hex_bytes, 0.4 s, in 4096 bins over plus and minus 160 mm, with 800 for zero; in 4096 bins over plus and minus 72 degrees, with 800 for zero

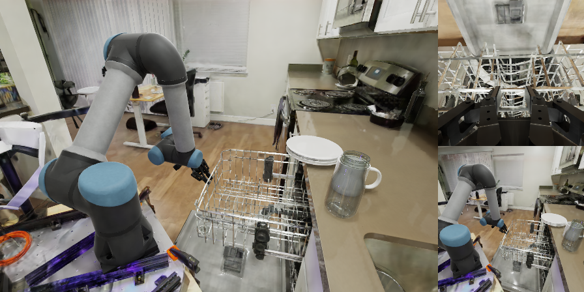R -52 598 851, 62 76 -16, 26 -1 97, 34. Camera 405, 0 44 90, 100 0 0

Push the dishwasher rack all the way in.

4C37FEAAD800800800989
